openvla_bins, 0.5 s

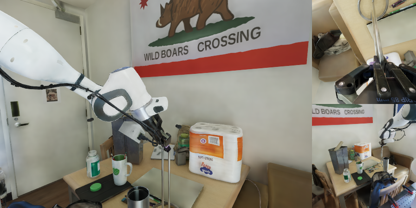R 41 172 604, 44 82 38, -54 -10 84, 10. Camera 569, -2 -99 -11

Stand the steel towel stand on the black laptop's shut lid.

154 119 180 127 129 128 0
